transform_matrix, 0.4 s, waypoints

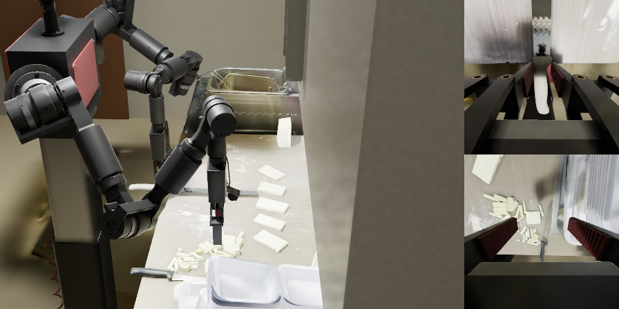R 441 -431 143, 1 2 -100, 1 -100 -2, 86. L 231 -20 26, 1 0 -100, -2 -100 0, 31. Camera 537 -1775 1111, -4 88 -48, 100 5 0
right matrix: 1.000 0.008 0.010 0.441 0.008 -1.000 0.016 -0.431 0.010 -0.016 -1.000 0.143; gripper: 0.086
left matrix: 1.000 -0.016 0.007 0.231 -0.016 -1.000 0.003 -0.020 0.007 -0.003 -1.000 0.026; gripper: 0.031

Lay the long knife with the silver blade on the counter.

right matrix: 1.000 0.009 0.010 0.441 0.008 -1.000 0.017 -0.432 0.010 -0.016 -1.000 0.143
left matrix: 1.000 -0.017 0.007 0.231 -0.017 -1.000 0.005 -0.018 0.007 -0.005 -1.000 0.021; gripper: 0.048
